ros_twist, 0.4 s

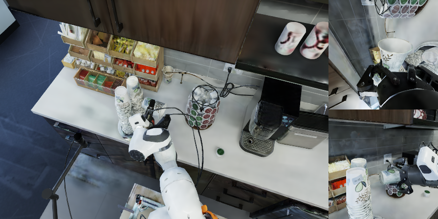R 436 301 341, 91 22 -36, -39 13 -91, 71. Camera -126 11 1337, 49 19 -85, 36 -93 0

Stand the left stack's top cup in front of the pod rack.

twist: {linear: {x: 0.024, y: -0.070, z: -0.122}, angular: {x: -0.50, y: 0.05, z: -0.02}}
gripper: {position: 0.071}
